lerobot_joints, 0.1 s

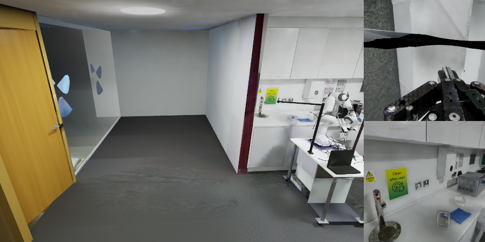R joints -48 17 -32 -141 72 131 -54, 174 -437 -59, 60 3 -80, 80 5 60, 0. Camera -2469 1889 1141, 93 0 -36, 0 -100 0
{"j1.pos": -48.4, "j2.pos": 16.8, "j3.pos": -32.1, "j4.pos": -140.8, "j5.pos": 72.0, "j6.pos": 131.1, "j7.pos": -54.1, "grip.pos": 0}

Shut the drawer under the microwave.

{"j1.pos": -48.5, "j2.pos": 24.1, "j3.pos": -28.8, "j4.pos": -135.8, "j5.pos": 76.7, "j6.pos": 131.0, "j7.pos": -55.2, "grip.pos": 0}
